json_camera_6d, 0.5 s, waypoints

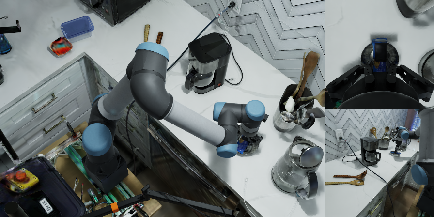R 362 137 1785, 4 47 88, 83 47 -28, 48. Camera 1645, 0 -52 -85
{"arm": {"position": [0.362, 0.137, 1.785], "rotation": [0.552, -0.746, 0.372, 0.833, 0.475, -0.284], "gripper": 0.048}}

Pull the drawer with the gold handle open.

{"arm": {"position": [0.359, 0.124, 1.765], "rotation": [0.554, -0.745, 0.372, 0.832, 0.477, -0.285], "gripper": 0.065}}
